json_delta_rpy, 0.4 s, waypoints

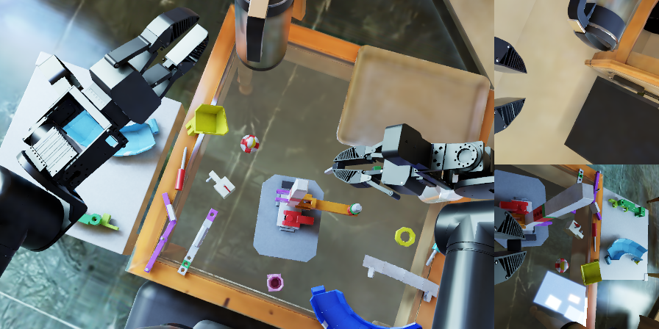R 384 -87 180, -11 69 -72, 99 11 -4, 13. L 444 179 429, 89 -45 1, 17 36 92, 28. Camera 172 16 1086, 18 6 -98, 31 -95 0

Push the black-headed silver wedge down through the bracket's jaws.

{"right": {"position": {"x": -17.4, "y": -11.0, "z": -11.8}, "rotation": {"roll": -1.4, "pitch": 3.8, "yaw": 0.5}, "grip": 0.00}, "left": {"position": {"x": 0.1, "y": -0.2, "z": 0.1}, "grip": 0.31}}
